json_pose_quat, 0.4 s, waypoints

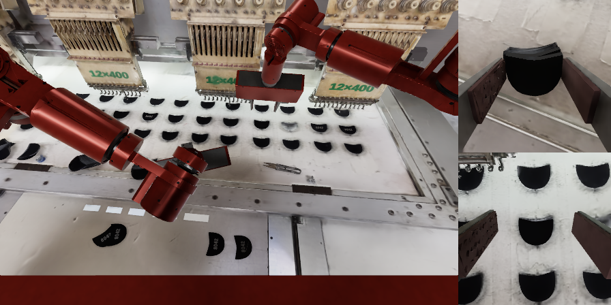R 657 -108 86, 48 -7 -88, -14 -99 0, 67. L 465 106 31, 54 16 -83, 28 -96 0, 50. Base. Head 0 52. Camera 113 1 534, 62 0 -78, 0 -100 0
{"right": {"position": [0.657, -0.108, 0.086], "rotation": [0.019, 0.966, -0.066, 0.248], "gripper": 0.067}, "left": {"position": [0.465, 0.106, 0.031], "rotation": [0.043, -0.946, -0.135, -0.291], "gripper": 0.050}, "base": [0.000, 0.000, 0.000], "head": [0.000, 0.901]}

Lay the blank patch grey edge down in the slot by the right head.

{"right": {"rotation": [0.019, 0.966, -0.065, 0.249], "gripper": 0.066}, "left": {"position": [0.458, 0.101, 0.063], "rotation": [0.038, -0.947, -0.141, -0.285], "gripper": 0.047}}
